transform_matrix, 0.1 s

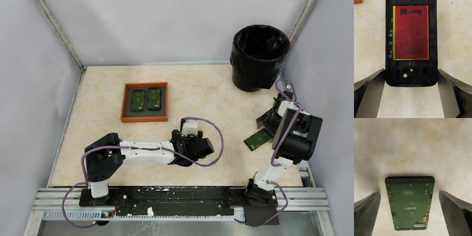R 292 -426 16, 9 -17 -98, -84 -54 1, 82. L 224 -47 84, 79 -4 -61, -6 -100 -1, 70. Camera -154 -39 966, 49 4 -87, 1 -100 -4
right matrix: 0.528 -0.844 0.091 0.292 -0.827 -0.535 -0.170 -0.426 0.192 0.015 -0.981 0.016; gripper: 0.082
left matrix: 0.606 -0.063 0.793 0.224 -0.050 -0.998 -0.042 -0.047 0.794 -0.014 -0.608 0.084; gripper: 0.070

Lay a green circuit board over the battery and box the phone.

right matrix: 0.528 -0.845 0.090 0.292 -0.828 -0.535 -0.169 -0.426 0.191 0.015 -0.981 0.015; gripper: 0.081
left matrix: 0.607 -0.063 0.792 0.224 -0.050 -0.998 -0.041 -0.047 0.793 -0.015 -0.608 0.084; gripper: 0.057
